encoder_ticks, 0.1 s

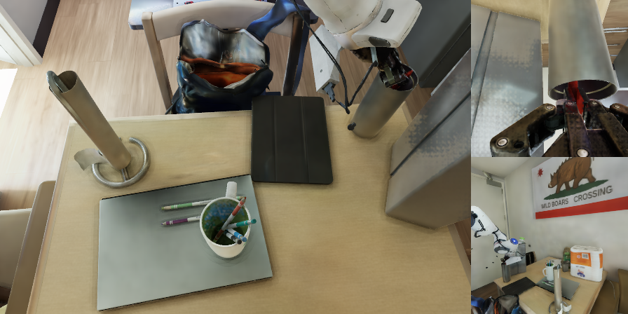R joints -11 34 35 -109 43 148 -106, 616 336 197, 5 70 -71, -100 8 1, 10. Camera 1013 -17 667, -45 2 -89, 6 100 -1
1919,2439,2446,810,2542,3733,838,10

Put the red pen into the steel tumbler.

1925,2451,2446,814,2541,3744,833,0
